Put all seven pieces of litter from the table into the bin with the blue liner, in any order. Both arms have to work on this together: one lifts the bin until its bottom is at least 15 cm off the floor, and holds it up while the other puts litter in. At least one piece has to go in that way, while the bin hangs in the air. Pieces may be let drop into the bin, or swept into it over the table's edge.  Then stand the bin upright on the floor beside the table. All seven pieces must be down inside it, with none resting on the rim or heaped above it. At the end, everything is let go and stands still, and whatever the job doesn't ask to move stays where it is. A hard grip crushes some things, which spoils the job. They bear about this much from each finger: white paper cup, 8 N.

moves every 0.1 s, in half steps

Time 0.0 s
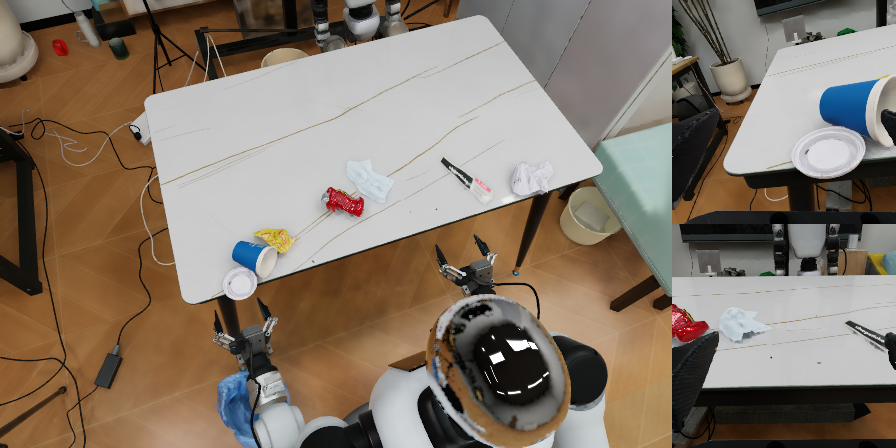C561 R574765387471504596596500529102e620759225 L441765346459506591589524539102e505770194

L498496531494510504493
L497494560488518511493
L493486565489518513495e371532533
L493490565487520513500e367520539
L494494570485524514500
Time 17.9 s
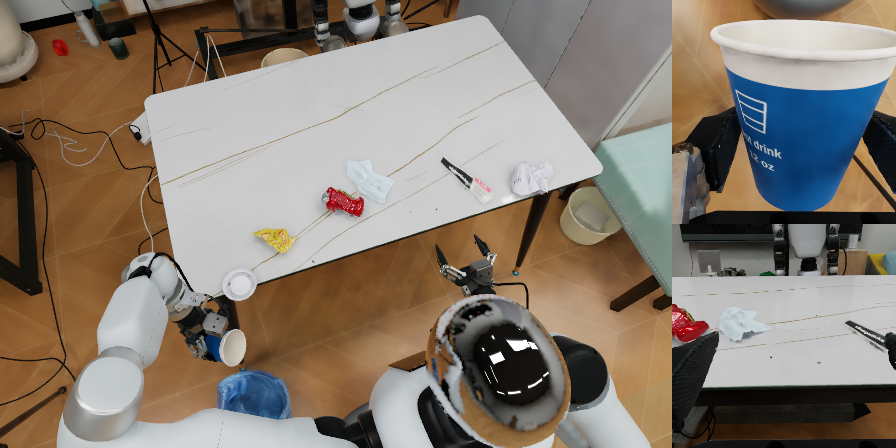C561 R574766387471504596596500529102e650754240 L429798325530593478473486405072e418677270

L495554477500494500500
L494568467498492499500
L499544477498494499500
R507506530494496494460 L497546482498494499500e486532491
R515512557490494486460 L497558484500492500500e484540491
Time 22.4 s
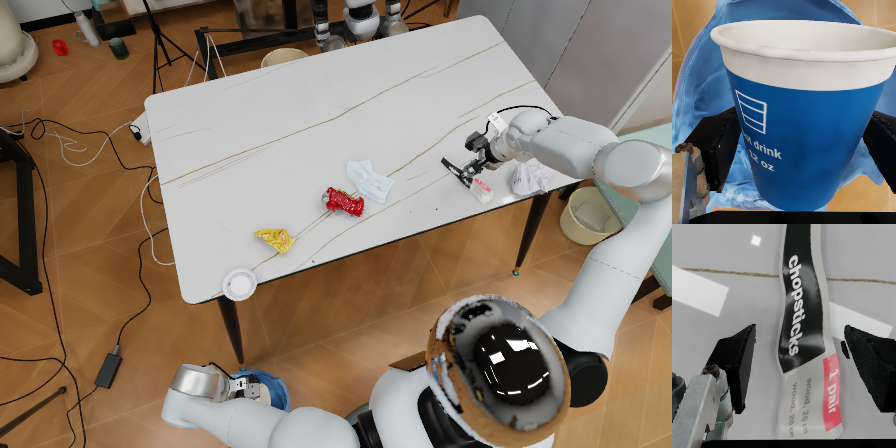C561 R596788450480594527579500561059e632662359 L432913310527596501517497402072e425753288

R504500506 L501510504
R501496504e473488506 L501504504
Re473488504 L500500506
R501498503 L500500506
L500500506
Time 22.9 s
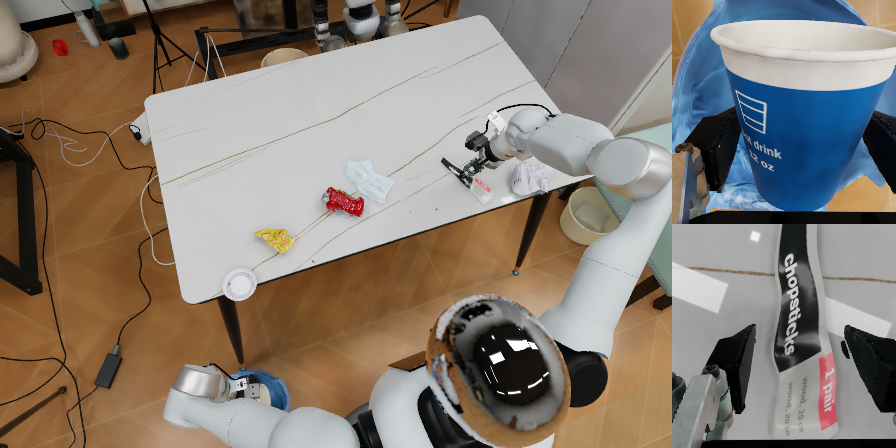C561 R597788451480594526579499561059e629661360 L431914310526596501517497402072e426754288

L503500505
L503500503
hold
hold
hold
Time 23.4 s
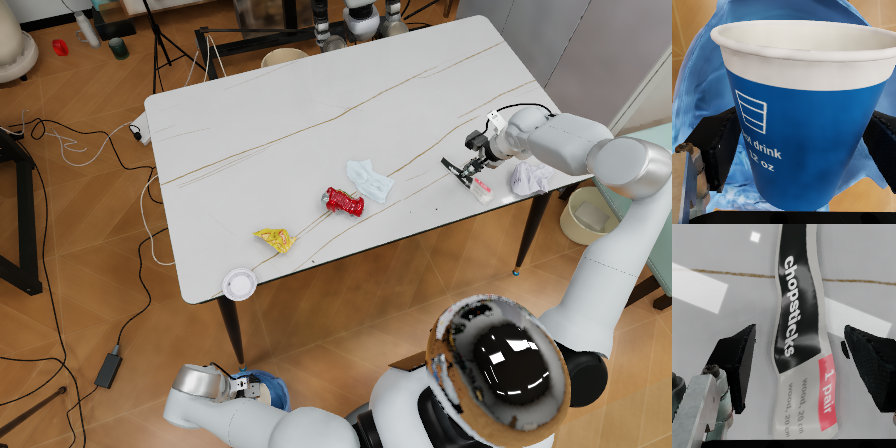C561 R596788451480594526579499561059e628661360 L431914311526596502517497402072e426754288

hold
L500500500500500500520
L500500500500500500520
L500500500500500500515
L500500500500500500505
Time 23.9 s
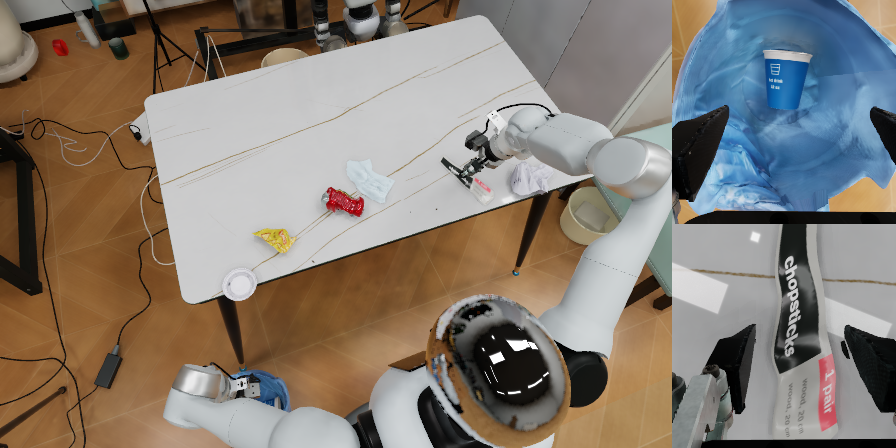C561 R596788451480594526579499561059e628661360 L431914311526596502517497402091e426754288

hold
hold
hold
hold
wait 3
R502506501
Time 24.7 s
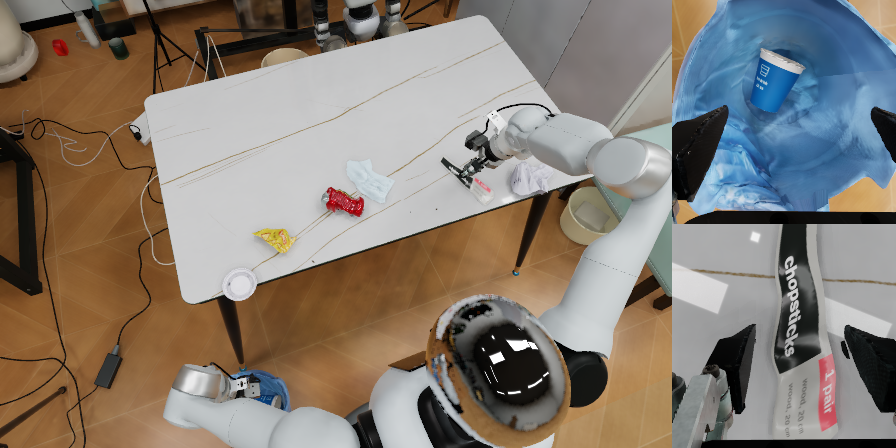C561 R596788451480594526579499561059e628661360 L431914311526596502517497402092e426754288

R501512503
R500510500
R499510502e472496510
R499510504e465496512
R504510501499498497500
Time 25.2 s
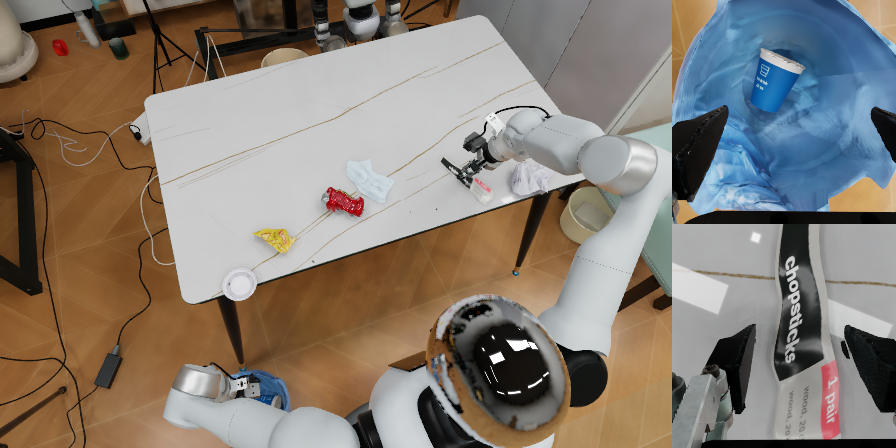C561 R596791451480594526579500561059e624661362 L431914311526596502517497402092e426754288

R504510501
R501512503
R499510502
R497510501e481500506
R499510504e479502508
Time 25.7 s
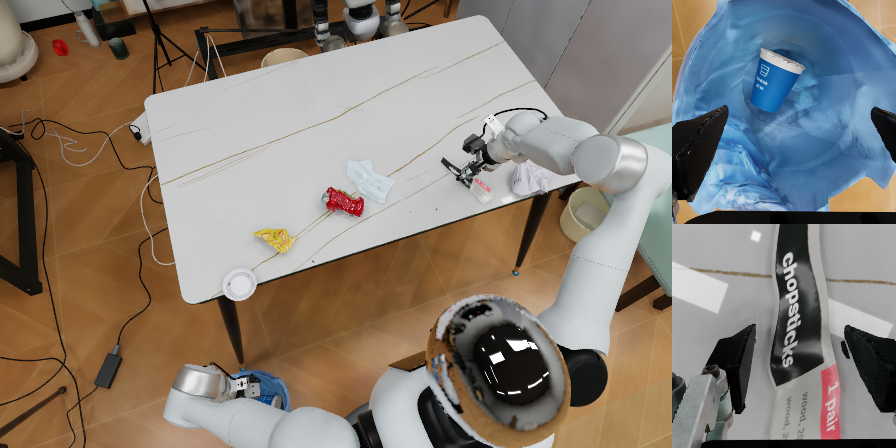C561 R596794452480594526579499562059e621662363 L431914311526596502517497402092e426754288

R502510501
R502510501
R499512502
R499510502
R499506502
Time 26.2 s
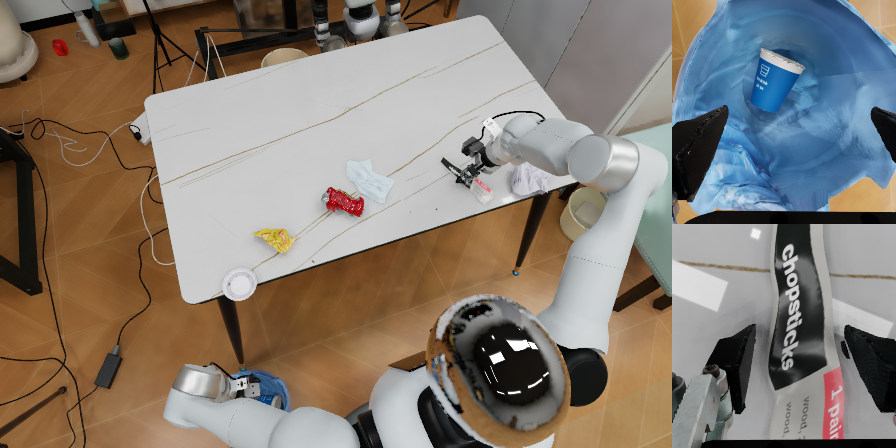C561 R596796452480595525579500562059e620663364 L431914311526596502517497402092e426754288

R499504504
R497506501e485500506
R497506501e484500505
R500506500
R502508501
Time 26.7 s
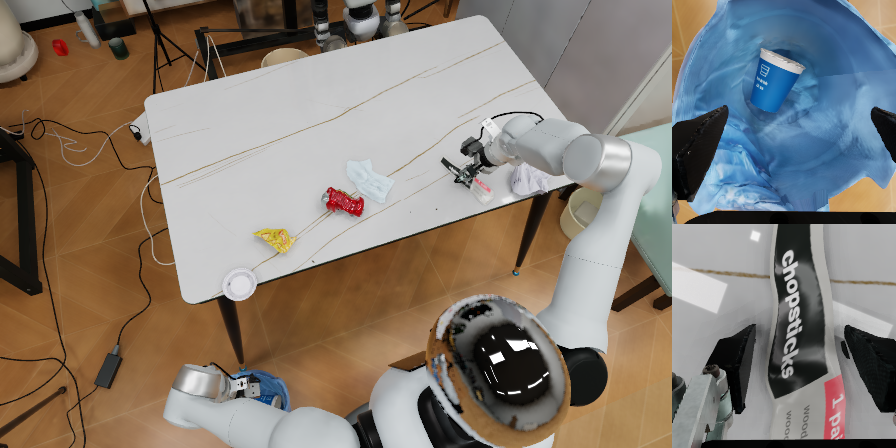C561 R596797453480594526579499562059e618663365 L431914311526596502517497402092e426754288

R503510499
R500500500
R500500500
hold
hold
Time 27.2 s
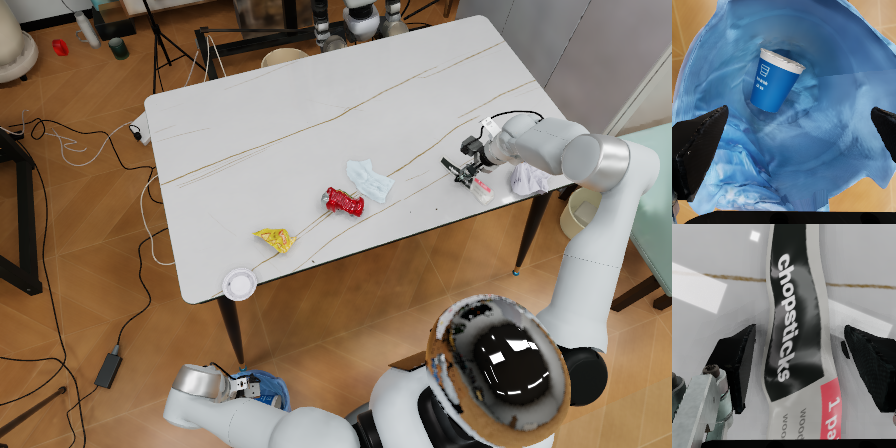C561 R596797453480594526579499562059e618664366 L431914311526596502517497402092e426754288

R501502498500500500460
R501502498500500500460
R501502498500500500460
R501502498500500500460
R501502498500500500460
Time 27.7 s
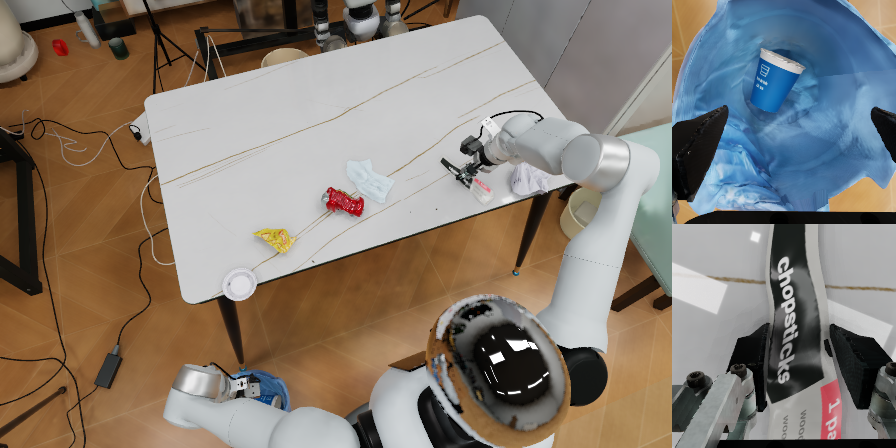C561 R595797453480594526579499562041e618664366 L431914311526596502517497402092e426754288

R501502498500500500460
R501472498
R503442499
R499402504
R497384503
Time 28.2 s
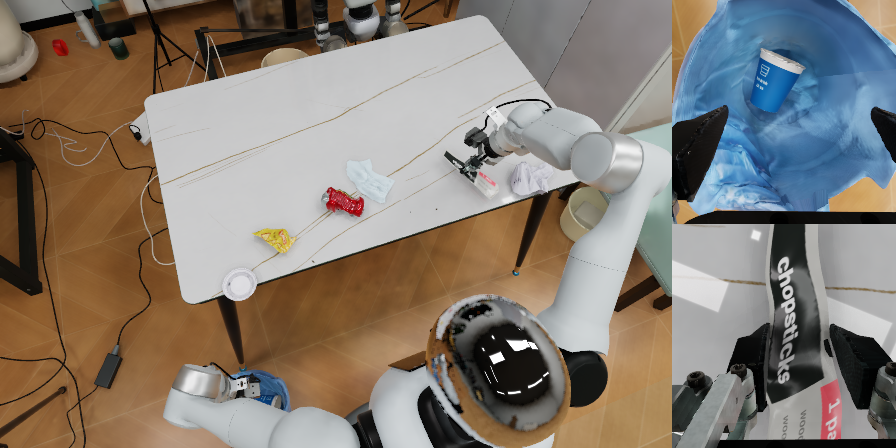C561 R596787452480595526579500562041e618658362 L431914311526596502517497402092e426754288

R498424506
R499476504
hold
hold
hold
hold
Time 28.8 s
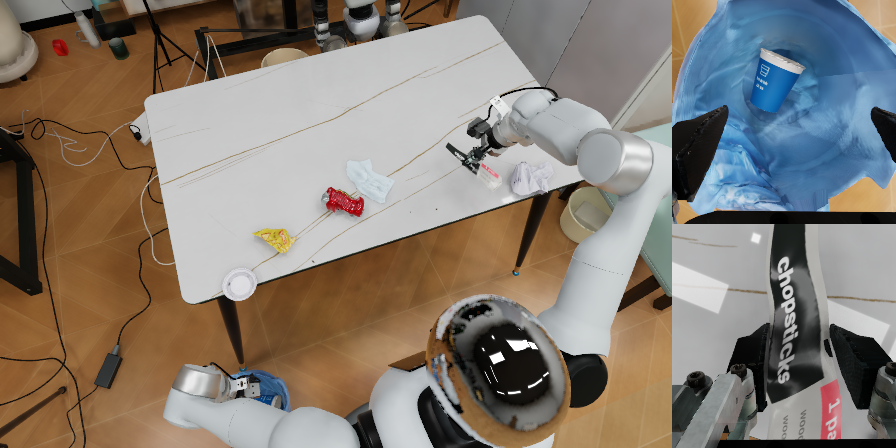C561 R596778453480594526579499562041e618654358 L431914311526596502517497402092e426754288

L503504472503494505478
L509508442505488510478
L512506437502490507484
L523506436502492507500
L520504439506488513500
